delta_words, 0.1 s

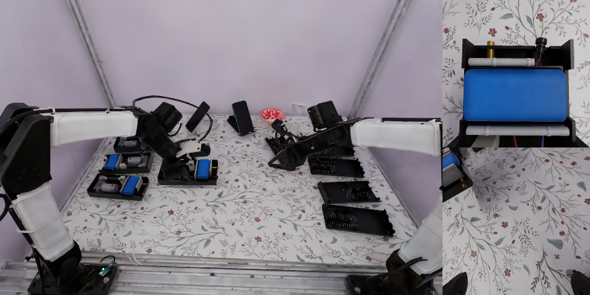R 173 513 525, -71 65 27, 48 17 86, 94. L -107 538 488, 51 86 2, -4 5 -100, 84. Camera 643, -1 67 74, 100 1 0

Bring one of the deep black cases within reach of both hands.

R left 1 down 9 away 3 tipaway 3 ccw 10 tipright 1 L right 55 up 15 away 30 tipaway 3 ccw 1 tipright 4 close 13
